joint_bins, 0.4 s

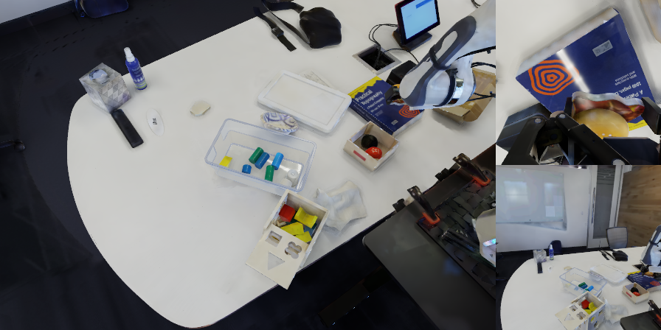R joints -16 37 -1 -138 16 193 -6, 498 -196 120, 27 -15 -95, 48 88 -1, 78. Camera 122 690 968, 45 -28 -85, -55 -84 -1

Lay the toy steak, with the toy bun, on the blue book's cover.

121 154 133 145 130 133 124 109
